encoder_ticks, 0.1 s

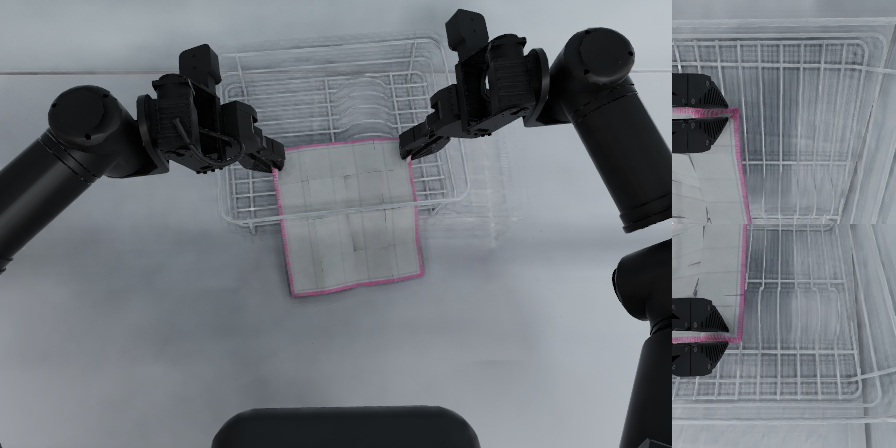R joints -63 -37 54 -64 -141 72 -59, 510 -155 81, 4 35 -94, 8 -93 -35, 10. L joints -63 43 -66 -90 152 39 67, 488 75 82, 10 -34 -94, 9 -93 35, 10. Camera 150 6 854, 29 -4 -96, -2 -100 4
1331,1624,2664,1325,445,2867,1382,10,1333,2536,1298,1024,3774,2496,2813,10

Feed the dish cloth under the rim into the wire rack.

1320,1641,2665,1356,467,2880,1401,0,1326,2525,1296,1048,3769,2508,2807,0
